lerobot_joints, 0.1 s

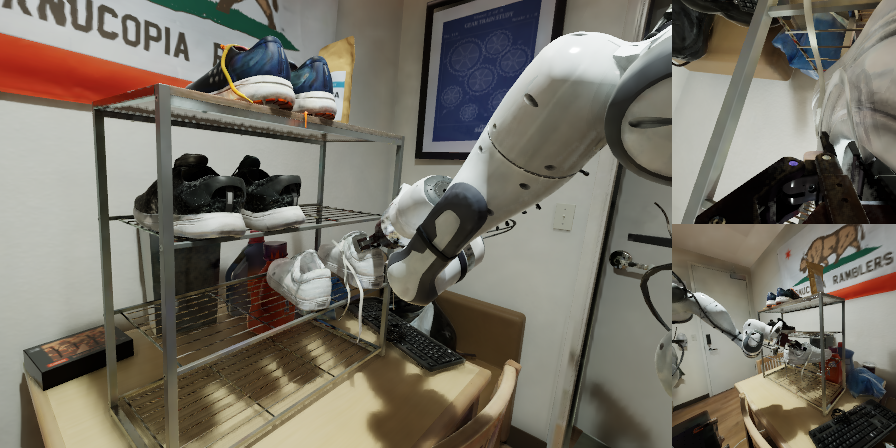R joints 68 29 -85 -139 6 197 11, 638 -215 350, 70 -52 -48, 46 85 -25, 10. Camera 191 497 541, 62 -77 -16, -77 -63 6
{"j1.pos": 67.9, "j2.pos": 28.7, "j3.pos": -85.3, "j4.pos": -138.6, "j5.pos": 5.9, "j6.pos": 196.7, "j7.pos": 10.8, "grip.pos": 12}

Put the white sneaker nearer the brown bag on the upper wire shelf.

{"j1.pos": 81.8, "j2.pos": 26.0, "j3.pos": -97.5, "j4.pos": -144.9, "j5.pos": 6.8, "j6.pos": 195.6, "j7.pos": 8.0, "grip.pos": 0}
